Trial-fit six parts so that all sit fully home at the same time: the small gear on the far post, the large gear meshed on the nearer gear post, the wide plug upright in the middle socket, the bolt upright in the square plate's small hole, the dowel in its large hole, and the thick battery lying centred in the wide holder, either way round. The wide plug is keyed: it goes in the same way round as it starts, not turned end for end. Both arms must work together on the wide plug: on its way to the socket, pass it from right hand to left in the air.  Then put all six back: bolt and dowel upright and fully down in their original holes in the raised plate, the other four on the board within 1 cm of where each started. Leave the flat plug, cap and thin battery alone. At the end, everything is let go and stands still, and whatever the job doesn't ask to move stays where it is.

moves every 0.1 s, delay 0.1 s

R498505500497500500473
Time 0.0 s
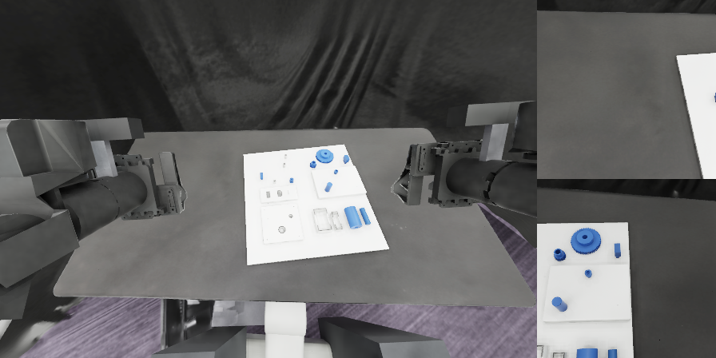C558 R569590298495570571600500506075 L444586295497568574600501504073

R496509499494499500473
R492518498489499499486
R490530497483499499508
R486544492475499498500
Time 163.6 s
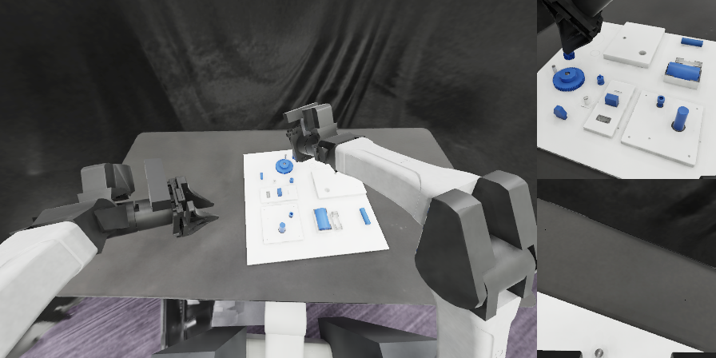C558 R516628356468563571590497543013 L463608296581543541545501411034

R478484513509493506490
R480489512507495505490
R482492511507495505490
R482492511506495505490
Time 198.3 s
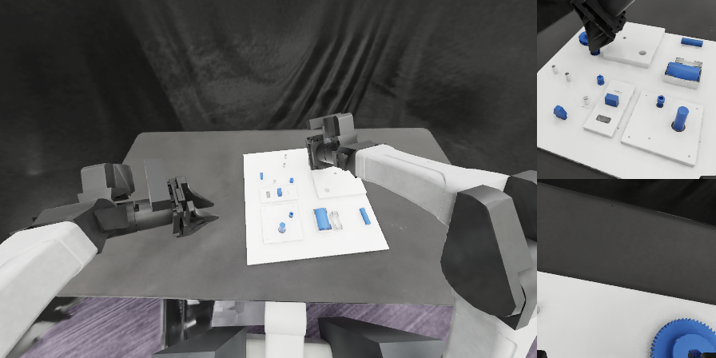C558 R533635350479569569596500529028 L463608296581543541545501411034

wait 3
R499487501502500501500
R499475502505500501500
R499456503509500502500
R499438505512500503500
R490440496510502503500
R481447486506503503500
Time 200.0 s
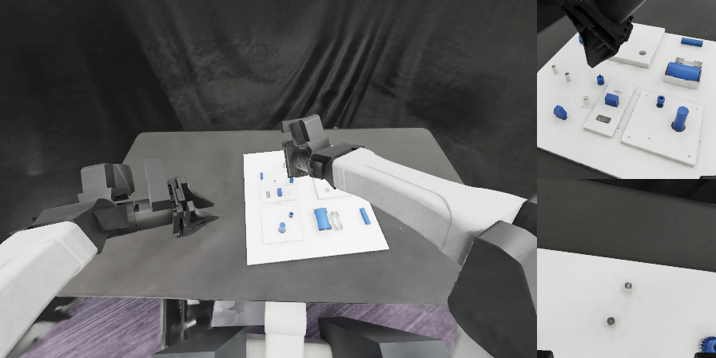C558 R512628334482573565597503523027 L463608296581543541545501411034

R477477463494512500500
R478481473496511501500
R480486482497511501500
R490490490498509501500
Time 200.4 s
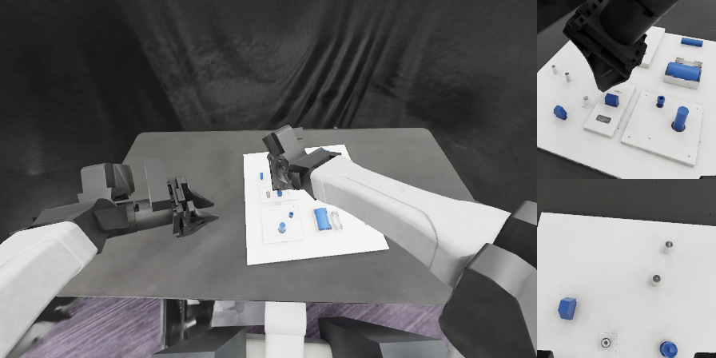C558 R502627325485578561598504518027 L463608296581543541545501411034

R498501495498508499500
R504511497497507497500
R505512497497506496500
R505512496496504496500
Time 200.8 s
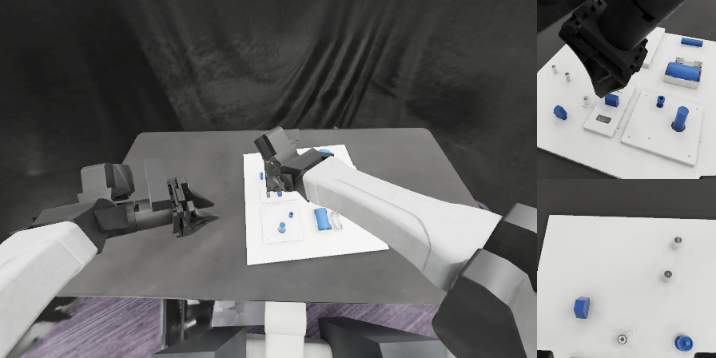C558 R501630324488579561599505514027 L463608296581543541545501411034

R504508496497504497500
R504505496497503497500
R503503496498503497500
R504503496498503497500
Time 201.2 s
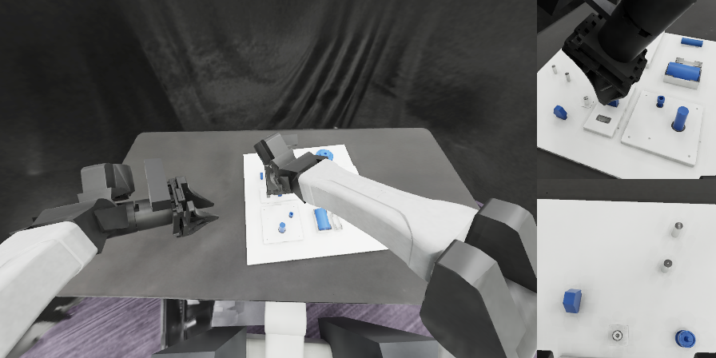C558 R502633323489580559599503514027 L463608296581543541545501411034

R504503496498503497500
R504505496497503497500
R504507495497503496500
R504504496497503497500
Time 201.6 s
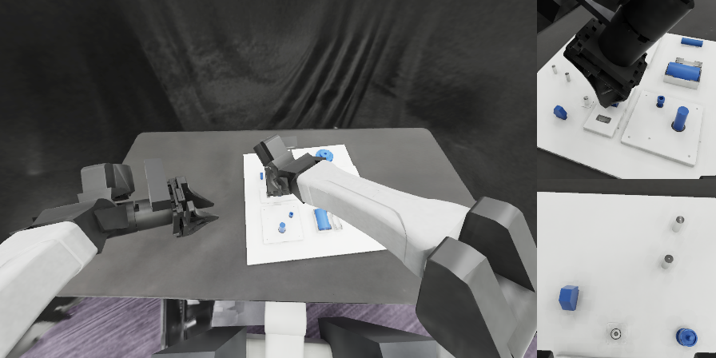C558 R502635323490581557599502514027 L463608296581543541545501411034

R504500496498503497500
R503497497499503498500
R503497497499503498500
R503497497499503498500
R503497497499503498500
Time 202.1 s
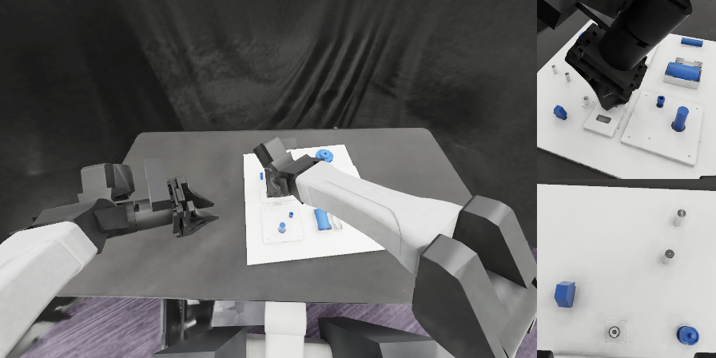C558 R502636323491582557599502514027 L463608296581543541545501411034

R502497497499503498500
R501498498
hold
hold
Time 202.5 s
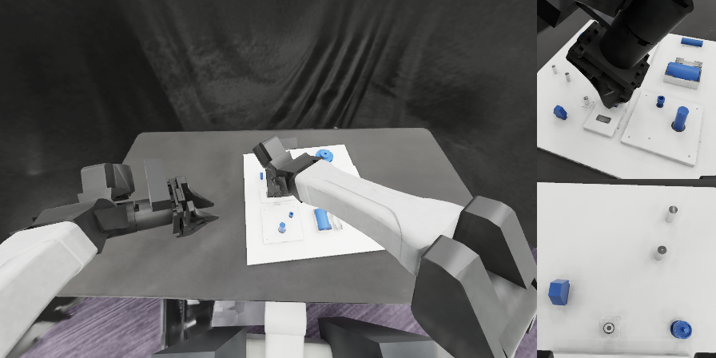C558 R503635322494582556599500511027 L463608296581543541545501411034

hold
hold
hold
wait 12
R499499501500500500473
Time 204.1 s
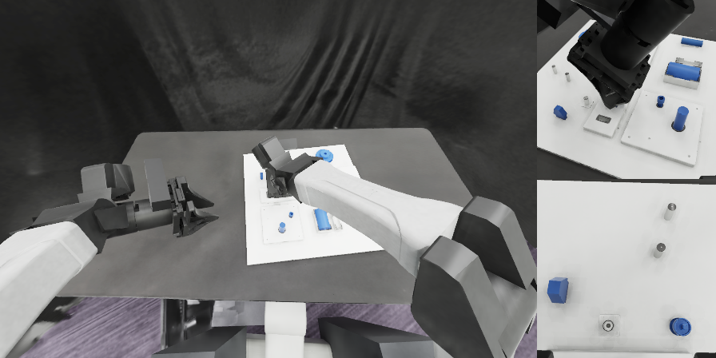C558 R503636322494583556599500511027 L463608296581543541545501411034

R499499501500500500473
R500500501500500500486
R500500500500500500491
R500500500500500500491
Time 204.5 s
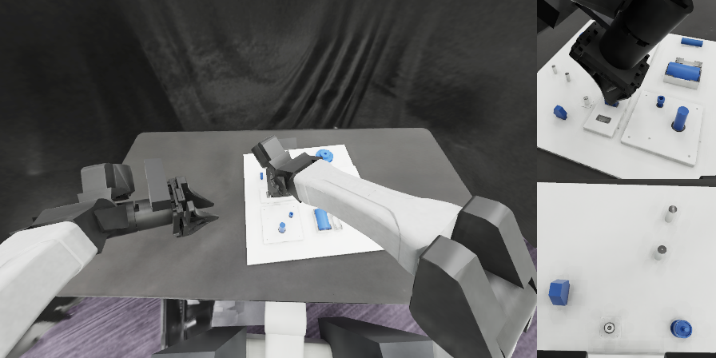C558 R503635322494582556599500511010 L463608296581543541545501411034

R500500500500500500491
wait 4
R500490500502500501491
R500479500503500502491
R500464501506500504491
R499449501508500505491
R509442507508500505491
R519438512508500504491
R531449518506500503491
R543464520504499501491
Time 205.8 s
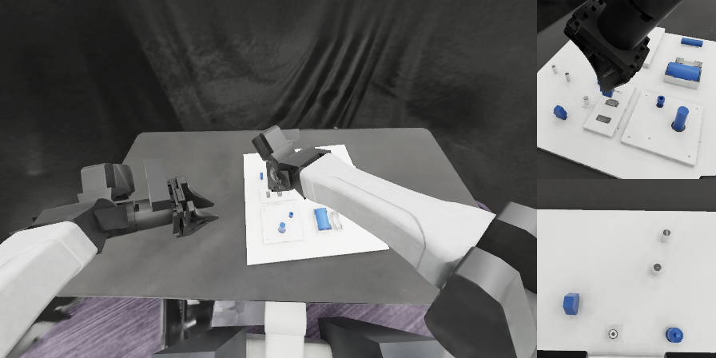C558 R504624325492578562599503510010 L463608296581543541545501411034

R549477519
R547483516500497499491
R542483514500495500491
R538483513501493501491
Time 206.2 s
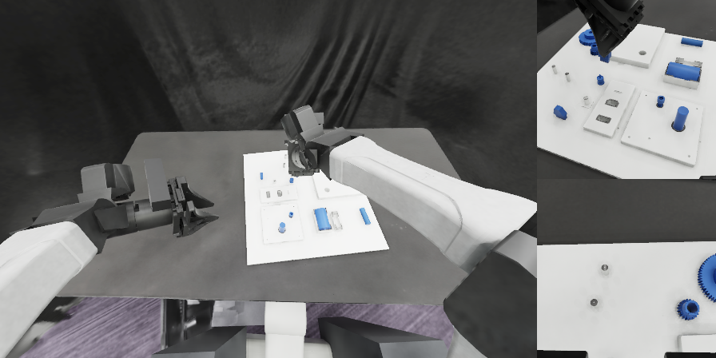C558 R520623334496578562600500506010 L463608296581543541545501411034

R525482508501493501491
R526482510502494501491
R527481513502494501491
R533481517503494502491
